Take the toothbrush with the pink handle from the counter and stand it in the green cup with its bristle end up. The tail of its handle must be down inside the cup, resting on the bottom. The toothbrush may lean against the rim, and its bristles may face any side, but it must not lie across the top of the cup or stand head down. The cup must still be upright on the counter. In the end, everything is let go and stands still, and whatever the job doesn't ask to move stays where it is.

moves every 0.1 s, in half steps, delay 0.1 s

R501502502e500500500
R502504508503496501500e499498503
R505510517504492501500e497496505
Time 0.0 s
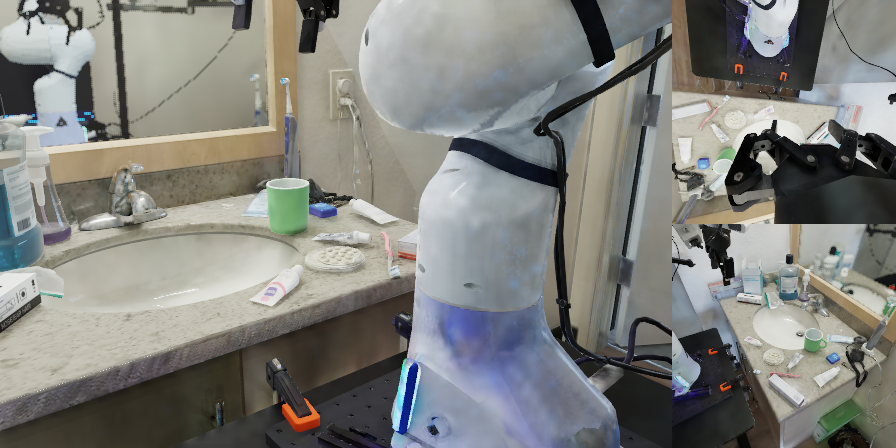C518 R482504412486596477431474433088e567439334

R509518531507486502500e494494508
R514528544509480503500e493490513
R519540555511476503500e490486516
R524548564513470502500e489484518
R530554570515466502500e486482521
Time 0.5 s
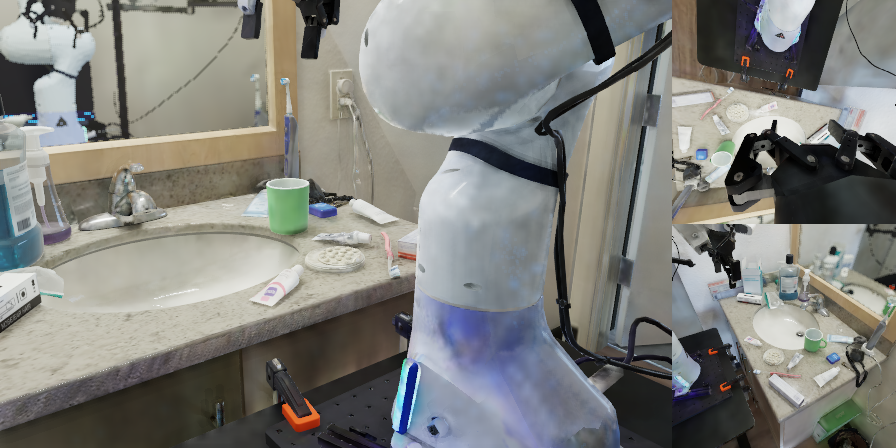C518 R485509419487597481441477422088e566438336

R534558575518460503500e484482522
R539562580520456502500e482482522
R542566581519450500500e482480524
R546570582521446500500e481480527
R548572581520440498500e480480529
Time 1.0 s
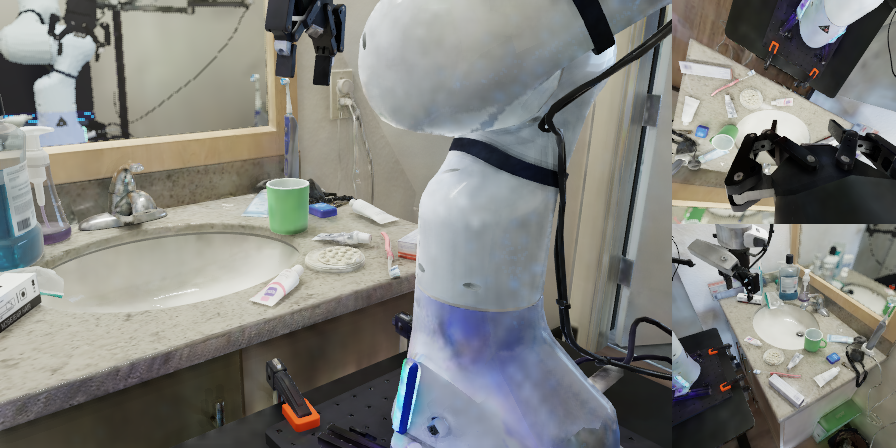C518 R491518432490599489463486408088e564435341

R552574580522436497500e478480530
R555576577522434495500e478480532
R557578575521430493500e478480532
R557578568519426492500e479480534
R556576564519424492500e478480536
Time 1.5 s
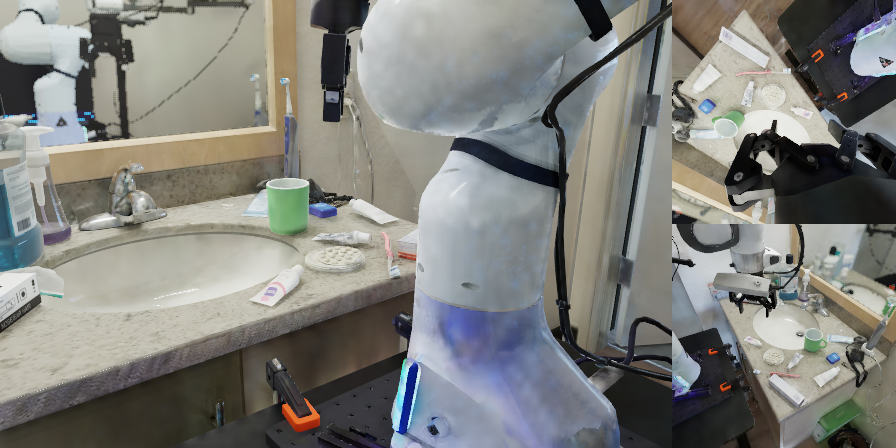C518 R500531446496600499504499400088e560431346

R554576559518422490500e478482536
R554574552516420491500e480484536
R552572545515418489500e480484536
R548570540514418490500e480486536
R545568532514420490500e481486533
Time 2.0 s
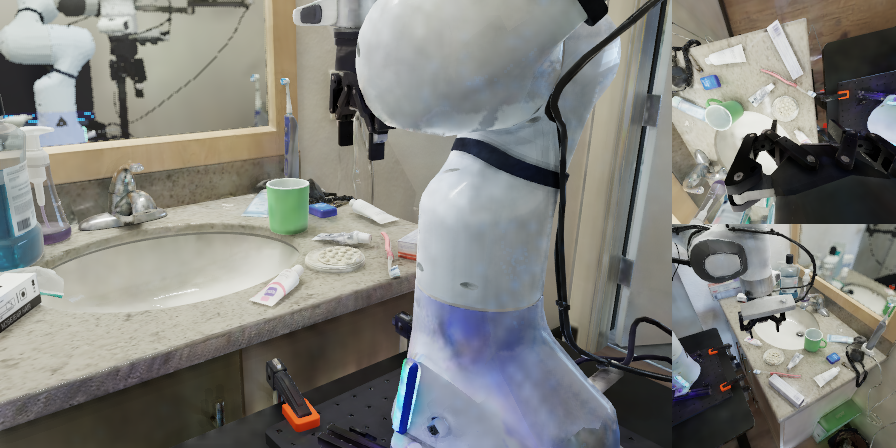C518 R510544455501600508552506415088e557428353

R542566527512420490500e481488533
R538562522512422490500e483490533
R533558517510424491500e483490533
R528554510510426491500e484492530
R525550507508430491500e485492528
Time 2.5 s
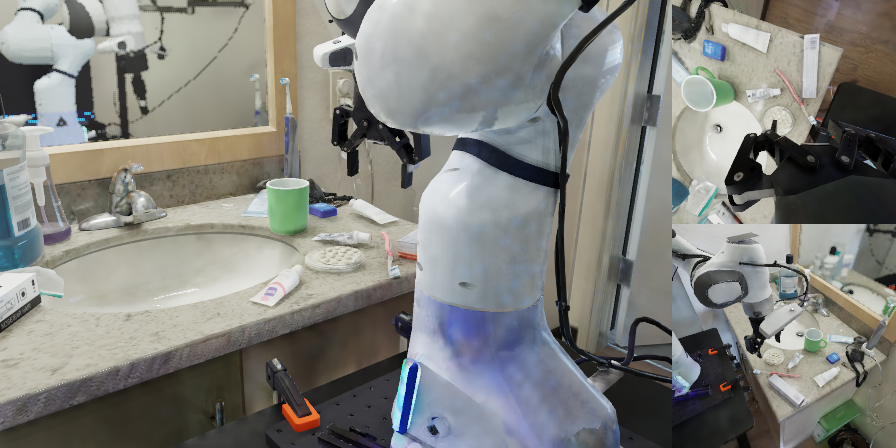C518 R516555459502599515586505450088e554426359

R521546502508434491500e487494525
R518540498506440494500e489494524
R516536497506444494500e489496520
R513530496505450496500e491496518
R511526495505458496500e492498515
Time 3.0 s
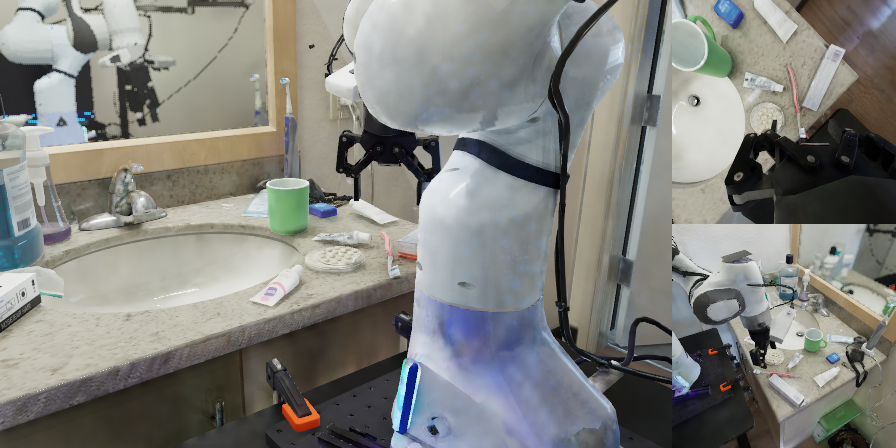C518 R519562459502598518599501485088e552425364

R509522495506464498500e493498513
R507518496504472499500e497498509
R505512494504480501500e498500507
R503508497503488501500e499500503
R501504497503494501500
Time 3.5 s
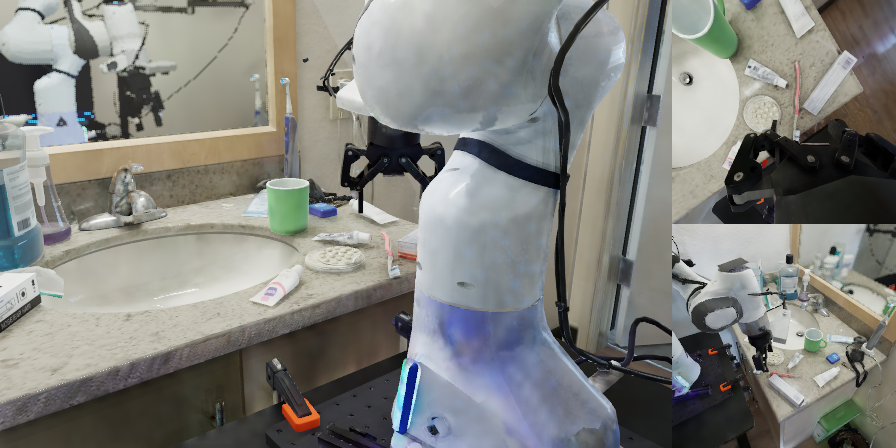C518 R520565458501598520600499501088e551425366

R501504497
hold
hold
R503502497
hold
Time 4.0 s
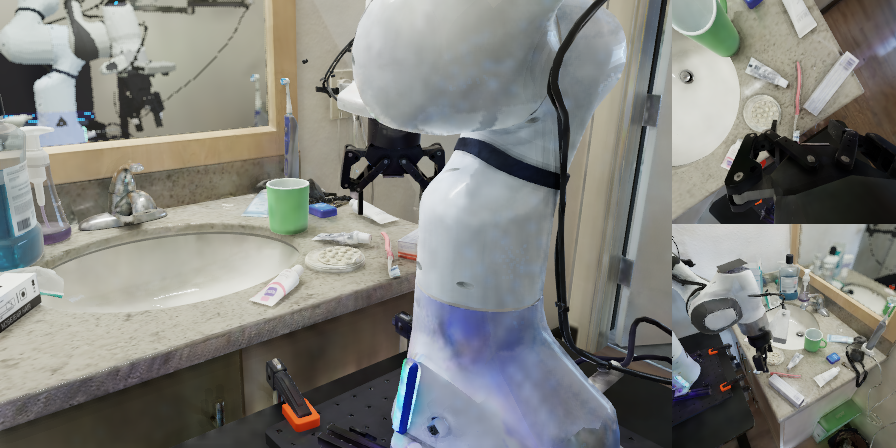C518 R520565458500598520600499503088e550425366

hold
hold
hold
hold
R498506501498500501460
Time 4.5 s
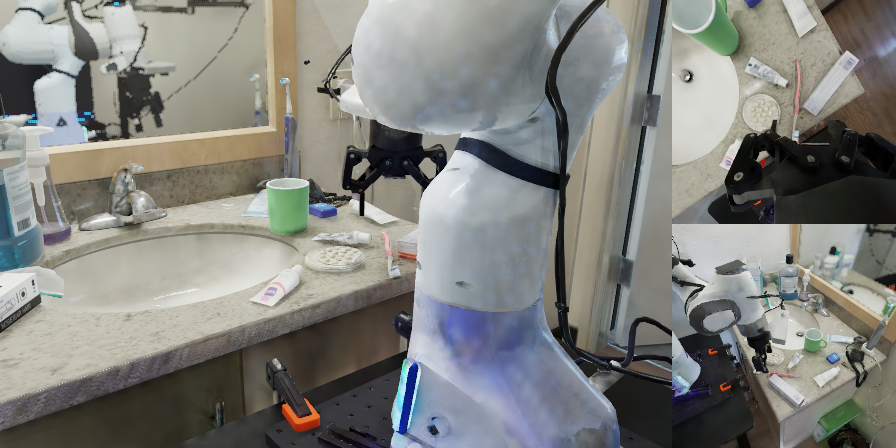C518 R521565458500598521600499503088e550425366

R497514499498500501460
R495522497496500501460
R494530495496500499460
R492532496494500500460
R491534497494500500469
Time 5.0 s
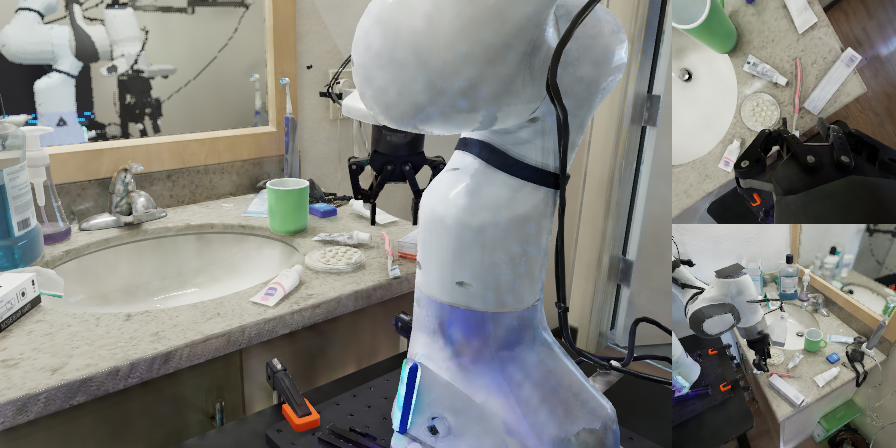C518 R521568457499598520600500503048e549424369

R491534499494500500478
R492532502496500499487
R493534504
R494536506e466500561
R494540506e458502567
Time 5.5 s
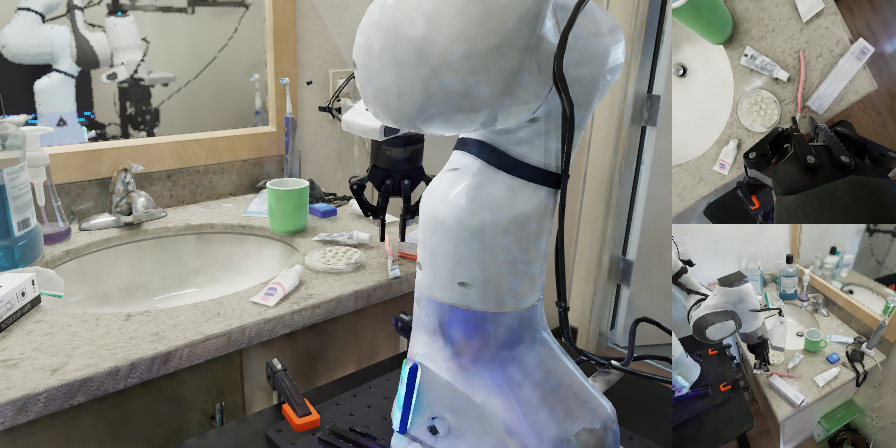C518 R520573456498598518600501504026e544424376

R496544508
R497540511
R500538513
R500530513498504494500
R500524515
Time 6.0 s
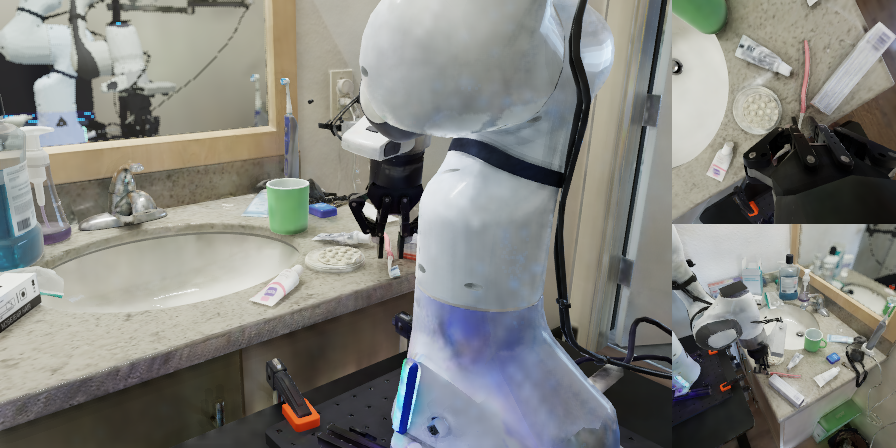C518 R520579455498598518600502504026e539424384

R498516515
R498510515
R498506513499502498474
R497502511499500498474
R495502512499500498478
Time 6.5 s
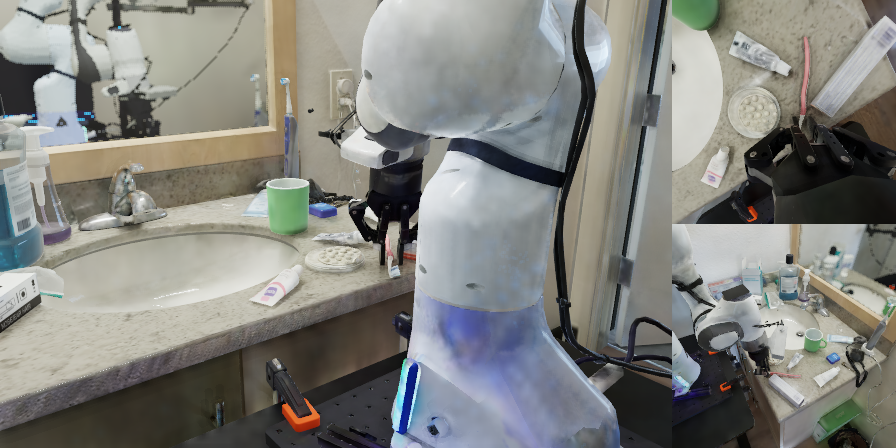C518 R520581456499598517600501503014e535425388

R495502510499500498487
R495502510499500498494
R498502507499500498494
R501502504499500498494
hold
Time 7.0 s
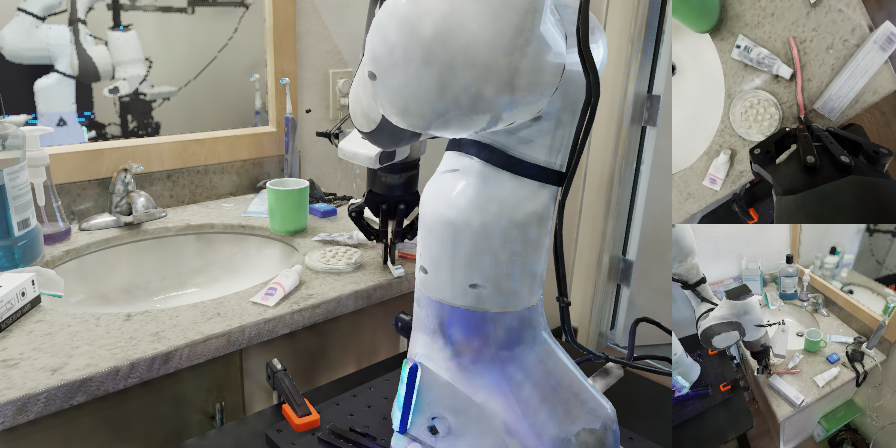C518 R519581457499598517600500503006e534425388

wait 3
R500480500497502499494
R498458501493504498494
R486418502483512499494
R467378502473520502494
R447356504467528508494e645512392
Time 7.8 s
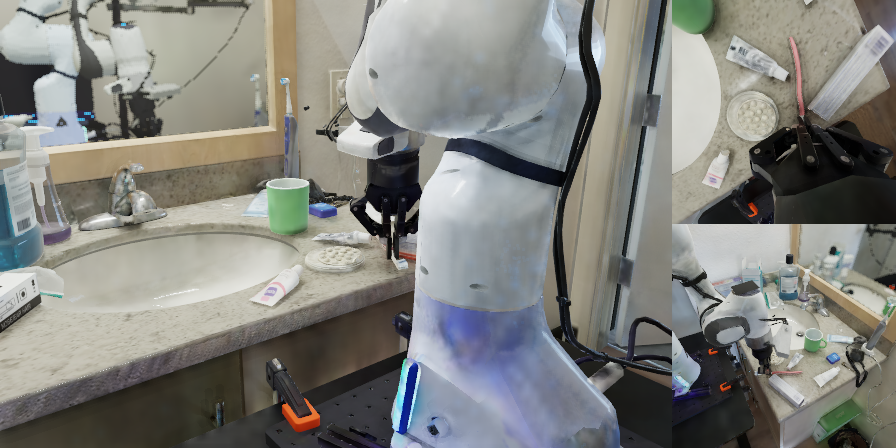C518 R521576458504599510600496499006e540425384

R434346504464530511494e619516425
R431358507460530514494
R434372510460532512494
R436388518457530511494
R437400526458530507494
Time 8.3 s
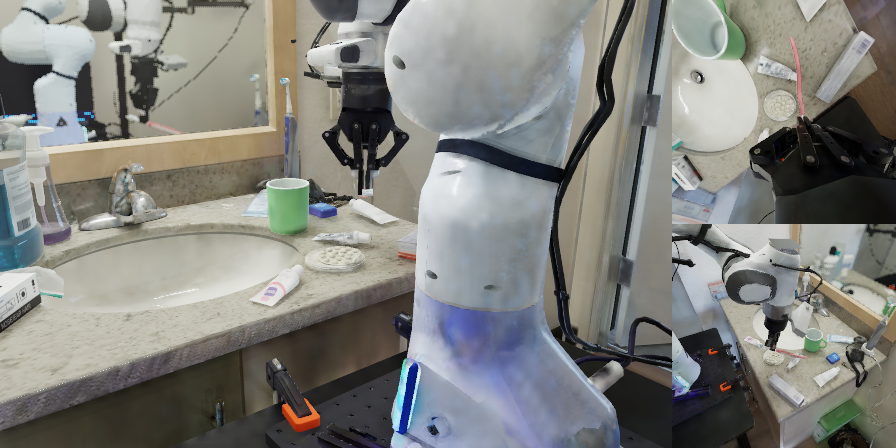C518 R507551461495599485598502482006e550425377

R437412538458528507494
R437422547458528505494
R441434554459526504494
R442442558461522504494
R461460550471516501494
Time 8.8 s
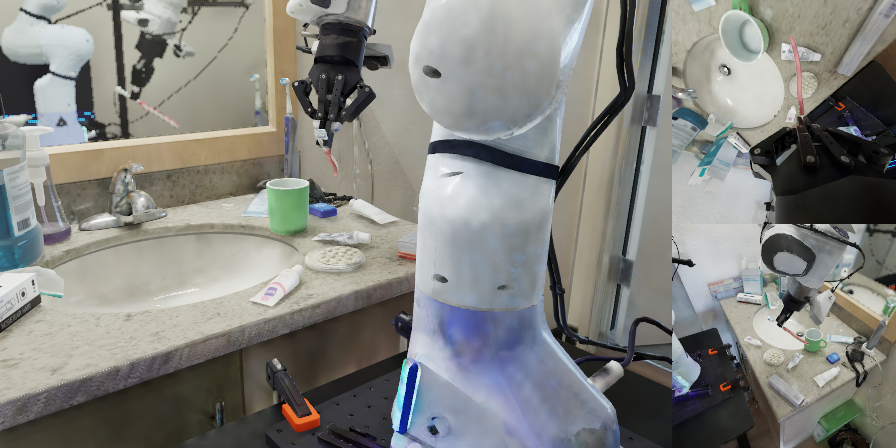C518 R492536466480590462592505462006e535425387

R462468552471514501494
R457468551468516504494
R469474543472514504494
R468476552471516507494
R460478552468518510494
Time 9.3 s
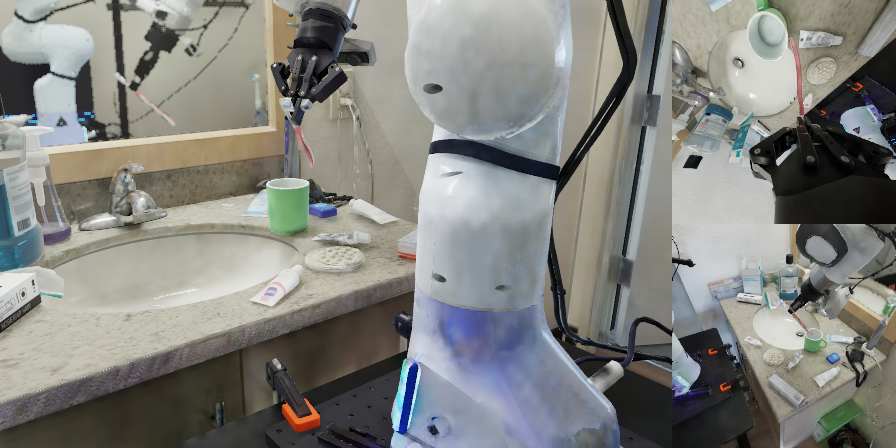C518 R481530474471582451588503452006e512430398

R471482540473514508494e459550578
R474486544471516509494e477552580
R473484540472516511494
R472478538471520513494
R488480529477514507494
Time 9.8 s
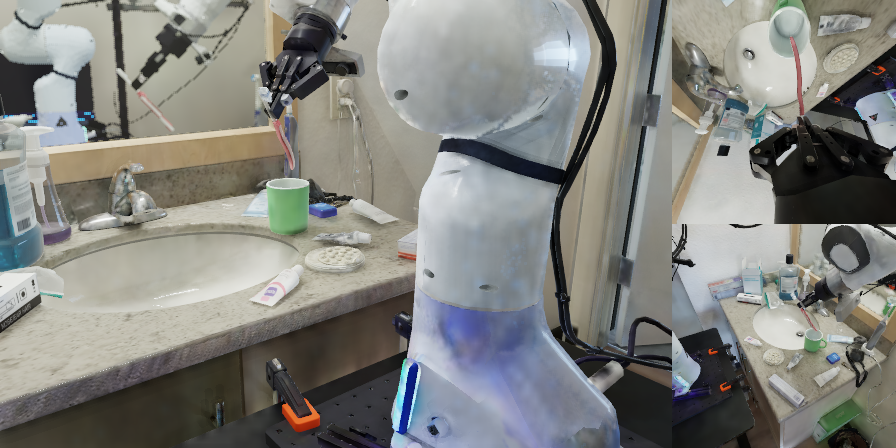C518 R472528483457570443582503443006e504439410

R491482526479514507494
R492482521479514507494
R492482521478514509494
R495482518480512508494
R499484517481512506495e526520538
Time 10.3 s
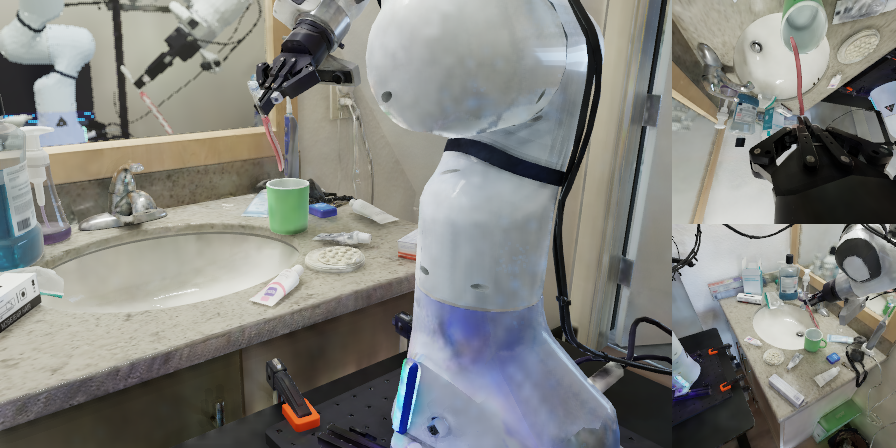C518 R468527487451564441578503438006e503444417

R502484514483510505494e528512531
R506482513481510506494
R509478514480512508494
R510480514480512508494
R513482509485510507494
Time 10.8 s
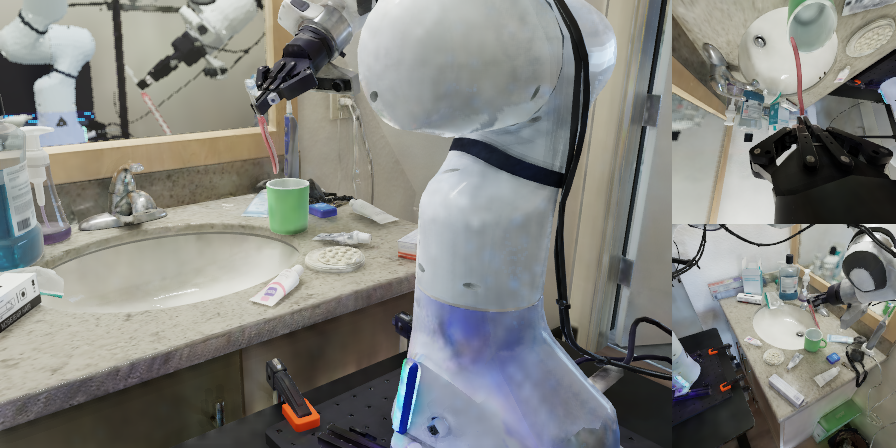C518 R467527490444557439575502433006e505448422

R512484505489506504494
R510482499490504501494
R510480497490504501494
R510480497490504501494
R511480496490504501494
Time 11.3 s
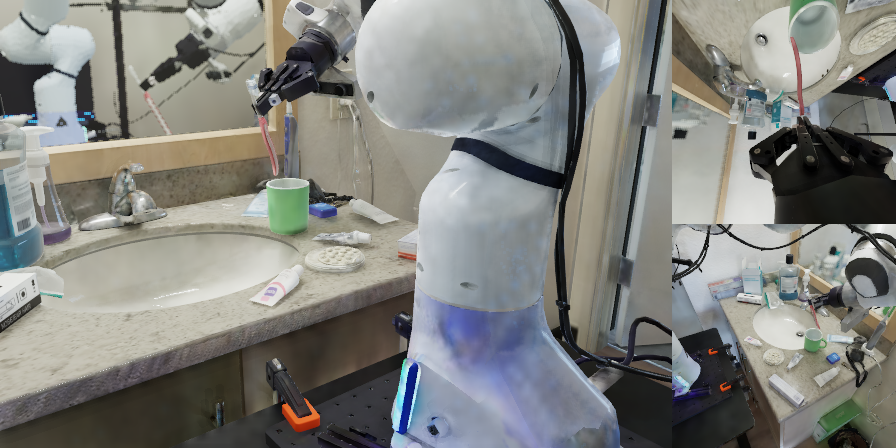C518 R467527491443555439574502433006e505449423

R512482498492504500494
R508488500
R504492499
R499496496
R496498495
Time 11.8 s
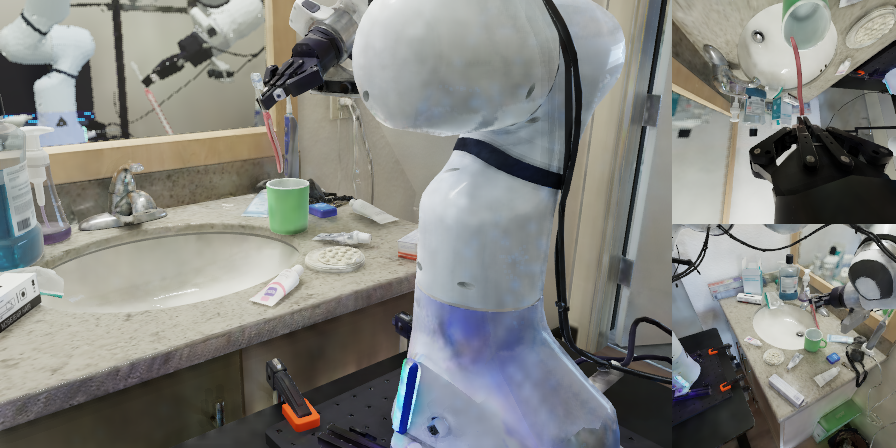C518 R469525491442553438573499431006e507449424

R497498497
hold
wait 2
R510514491
R521530485
R527560485
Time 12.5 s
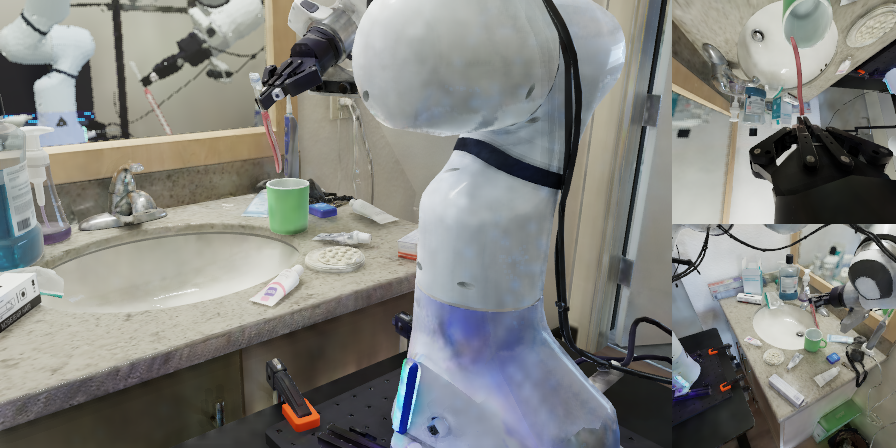C518 R469526490442552438573499431006e507449424

R533586486
R531586492
R529596499506496498495
R525600505506496498495e504528528
R519588509506496500495e508526527
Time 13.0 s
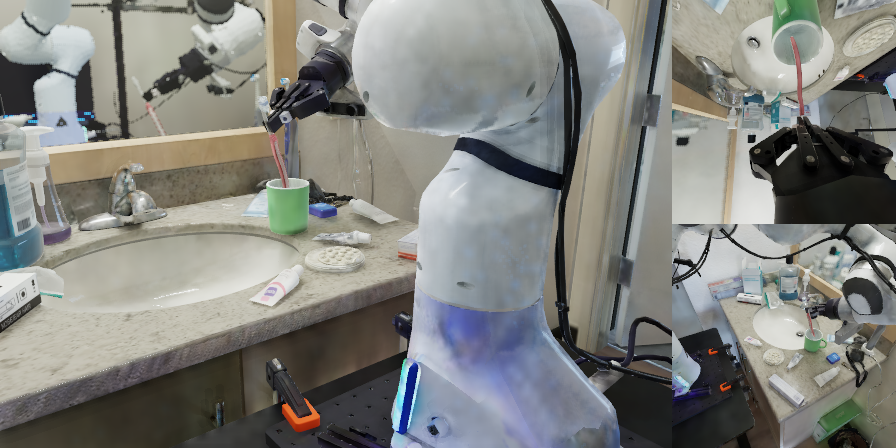C518 R472539489441552438572498430006e507452427

R517574507504496501495
R516552505504496501495
R514538504506496498495
R512528505506496498495
R510524505508496498495e512500505
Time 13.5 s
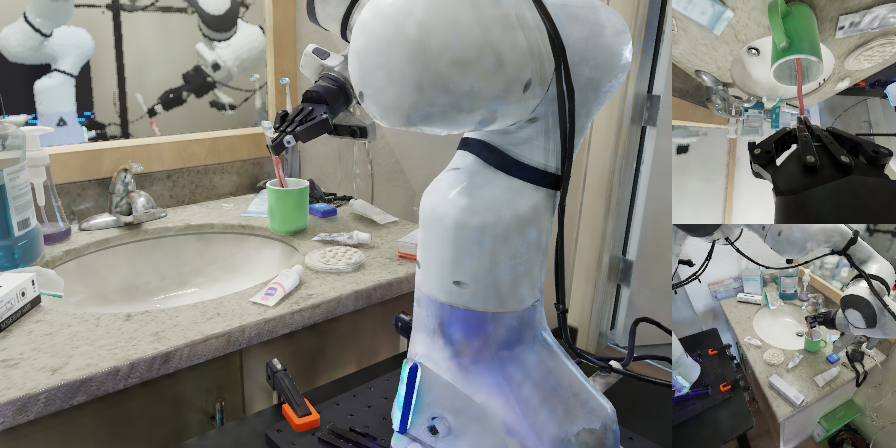C518 R473544489440551438571498430006e507454429

R512524505506496498535e512500505
R511520503506496498535
R513514502506496498532
R512512505506496498523
R509508503506496498515
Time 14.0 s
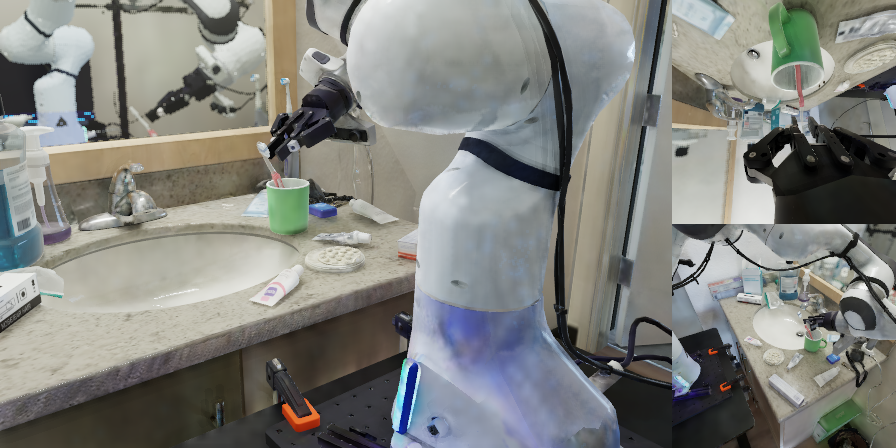C518 R473547490441552438572498431034e508455430

R506506500504498501506
R504502499
hold
hold
hold
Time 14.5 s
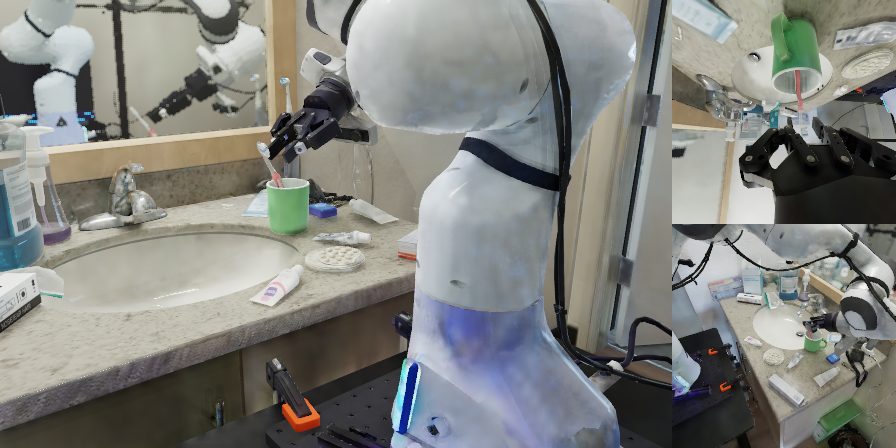C518 R474547490442553438573500432041e509454430

hold
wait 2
R506490506
R515480514
R531458532
R544438549
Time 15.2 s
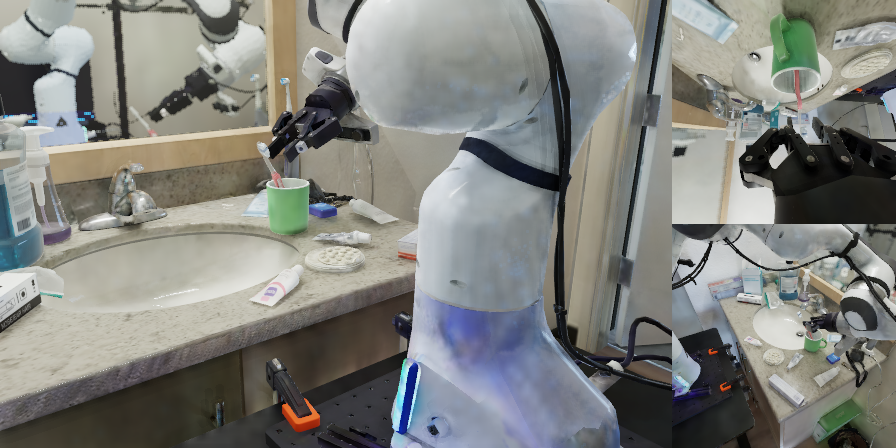C518 R476545492441553440572501431041e511454430

R551428555
R551426555
R535452539494496495500e532526530
R518478524492496494500e520526525
R501498510492496494500
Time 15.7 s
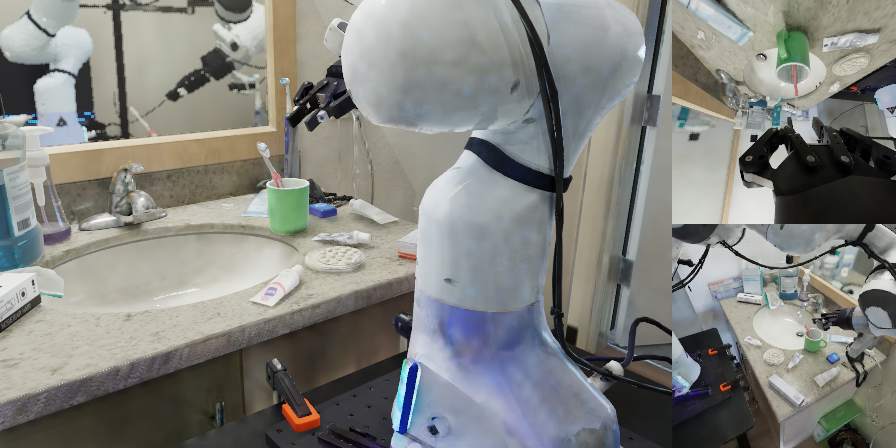C518 R484534500440554441571504430041e516454432

R494504502491496497500
R496506501492496496500
R499506503492496496500
R501504504492496496500
R502502506
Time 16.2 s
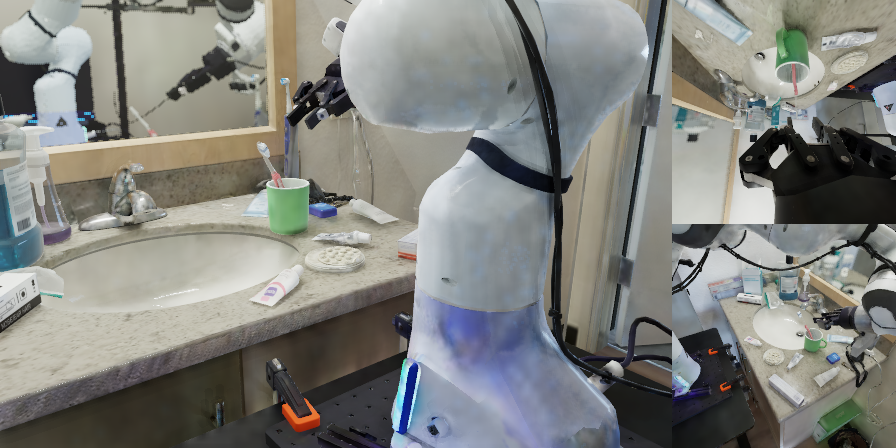C518 R483535499441553439572501431041e517456433

R502500506
R502498506
R501496502
R500496500
hold
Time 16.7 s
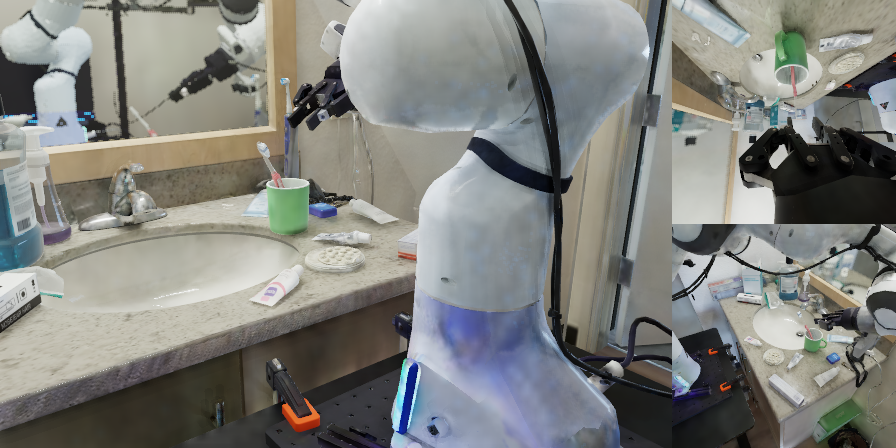C518 R484535500443553437573499432041e517458435

hold
hold
hold
hold
hold
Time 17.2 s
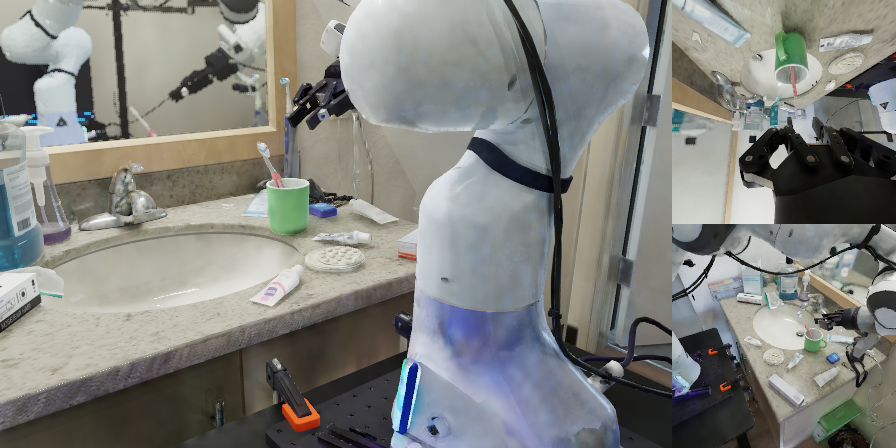C518 R484535500443553437573499432041e517458435

hold
hold
hold
hold
hold
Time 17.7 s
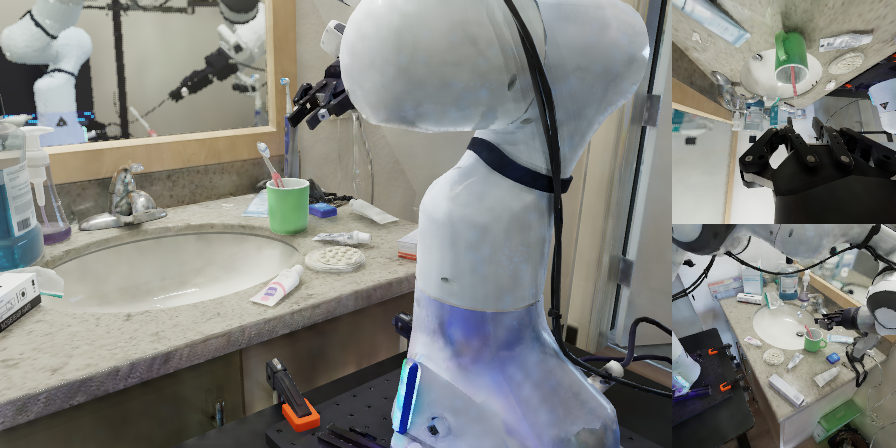C518 R484535500443553437573499432041e517458435

hold
hold
hold
hold
hold
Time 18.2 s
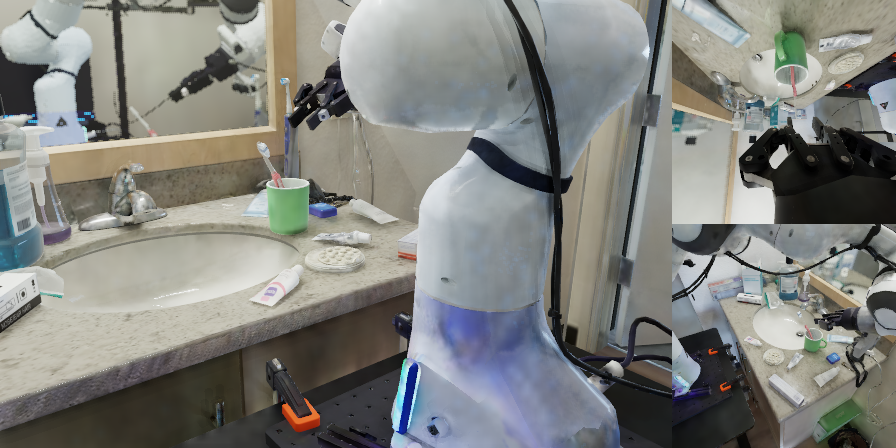C518 R484535500443553437573499432041e517458435

done
